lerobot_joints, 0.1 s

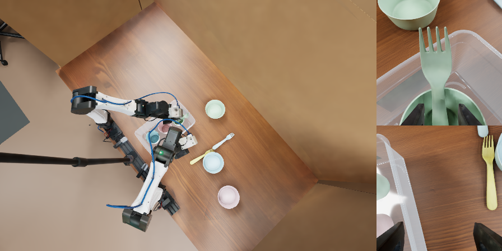R joints 29 71 63 -59 14 40, 261 -151 187, 44 -2 -90, -24 -97 -10, 60. L joints -37 93 48 3 0 2, 344 -8 111, 60 -45 -66, -60 -80 1, 28. Camera 204 -263 1168, 14 17 -98, 77 -64 0
{"right_j1.pos": 29.1, "right_j2.pos": 70.5, "right_j3.pos": 62.7, "right_j4.pos": -58.8, "right_j5.pos": 13.5, "right_j6.pos": 39.8, "right_grip.pos": 62, "left_j1.pos": -36.8, "left_j2.pos": 92.5, "left_j3.pos": 48.2, "left_j4.pos": 3.1, "left_j5.pos": 0.4, "left_j6.pos": 1.5, "left_grip.pos": 29}

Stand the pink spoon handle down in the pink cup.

{"right_j1.pos": 29.1, "right_j2.pos": 70.5, "right_j3.pos": 62.7, "right_j4.pos": -58.8, "right_j5.pos": 13.5, "right_j6.pos": 39.8, "right_grip.pos": 62, "left_j1.pos": -36.5, "left_j2.pos": 86.2, "left_j3.pos": 50.2, "left_j4.pos": -7.1, "left_j5.pos": 0.5, "left_j6.pos": 1.2, "left_grip.pos": 30}
